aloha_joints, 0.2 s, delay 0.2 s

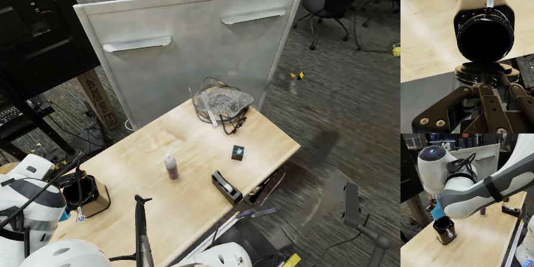R joints -18 -24 43 -140 -6 139 50, 484 181 269, 39 -18 -90, 37 93 -3, 12. Camera 7 -6 946, 42 -35 -84, -64 -77 0
[-0.312, -0.425, 0.755, -2.435, -0.103, 2.424, 0.864, 0.14]

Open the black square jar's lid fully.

[-0.316, -0.070, 0.652, -2.006, 0.010, 1.991, 0.644, 0.00]
